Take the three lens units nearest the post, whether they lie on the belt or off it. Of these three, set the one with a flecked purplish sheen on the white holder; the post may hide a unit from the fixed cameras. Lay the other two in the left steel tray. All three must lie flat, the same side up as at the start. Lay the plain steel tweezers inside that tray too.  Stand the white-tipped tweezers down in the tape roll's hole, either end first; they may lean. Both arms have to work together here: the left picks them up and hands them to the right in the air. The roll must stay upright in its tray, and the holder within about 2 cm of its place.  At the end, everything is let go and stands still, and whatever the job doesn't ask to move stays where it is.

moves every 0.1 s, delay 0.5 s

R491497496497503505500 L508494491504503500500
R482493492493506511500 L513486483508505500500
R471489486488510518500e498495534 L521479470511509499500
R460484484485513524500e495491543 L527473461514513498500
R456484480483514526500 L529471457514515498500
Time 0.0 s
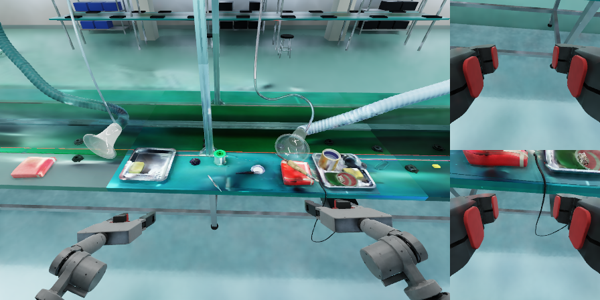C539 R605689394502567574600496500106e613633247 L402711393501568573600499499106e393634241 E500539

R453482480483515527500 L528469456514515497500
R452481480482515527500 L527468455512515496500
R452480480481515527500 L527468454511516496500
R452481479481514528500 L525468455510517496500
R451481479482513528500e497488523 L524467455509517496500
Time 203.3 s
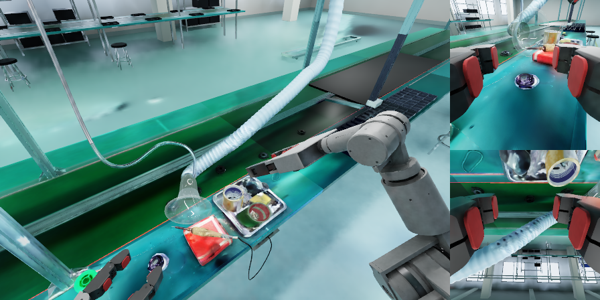C540 R535642399461574555419501441106e602609296 L433675321540516590591504458106e361607181 E500539

done
